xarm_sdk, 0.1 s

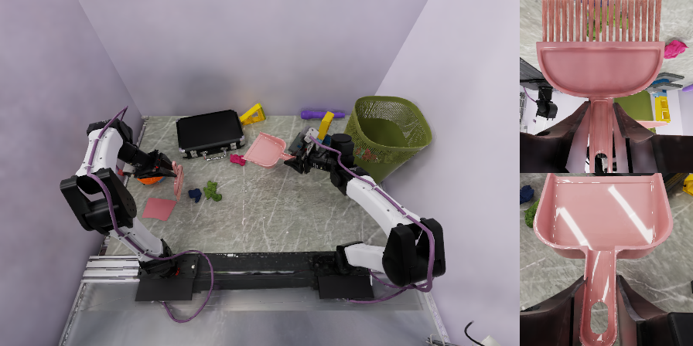R 328 -118 209, 48 83 -28, 87 -50 2, 26. L 294 297 175, 1 -47 -88, 100 -2 2, 22. Camera -122 7 858, 52 -3 -86, -2 -100 2
right.set_servo_cartesian([328.1, -118.0, 208.6, 176.6, -74.0, 63.6])
right.set_gripper_position(253)
left.set_servo_cartesian([294.4, 296.9, 174.9, 178.9, 27.8, 88.6])
left.set_gripper_position(213)

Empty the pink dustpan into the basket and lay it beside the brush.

right.set_servo_cartesian([321.6, -87.5, 174.8, 164.1, -72.9, 85.6])
right.set_gripper_position(0)
left.set_servo_cartesian([294.2, 297.1, 174.6, 179.0, 27.8, 88.6])
left.set_gripper_position(0)
